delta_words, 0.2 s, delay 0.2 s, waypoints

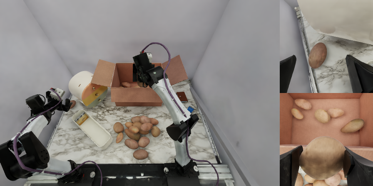R 15 508 524, -6 58 81, 100 6 3, 69. L -528 668 463, 15 37 92, 91 31 -27, 90. Camera 851, 0 78 62, 100 0 0

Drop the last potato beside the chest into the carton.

R left 1 up 9 away 4 tipaway 2 tipleft 1 close 41 L left 17 down 47 away 9 tipaway 2 cw 4 close 8
